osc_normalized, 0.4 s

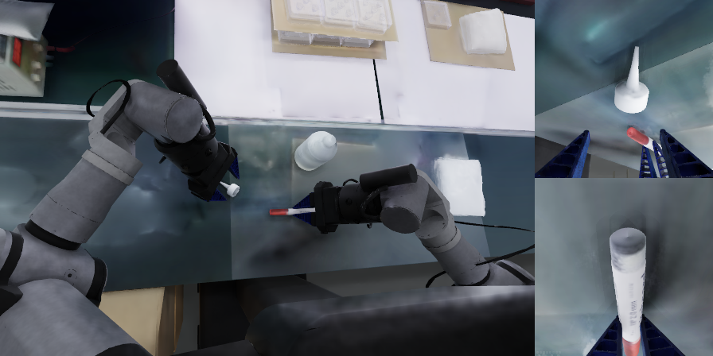R 201 -35 14, 1 42 -91, -100 1 0, 16. L 260 144 66, -26 -42 -87, 85 -52 0, 58. Camera 154 202 705, 19 -23 -96, -5 -97 22

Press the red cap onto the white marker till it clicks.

[0.000, 0.000, 0.000, 0.000, 0.000, 0.000, 1.00, 0.035, 0.043, -0.014, -0.018, 0.007, -0.093, -0.13]
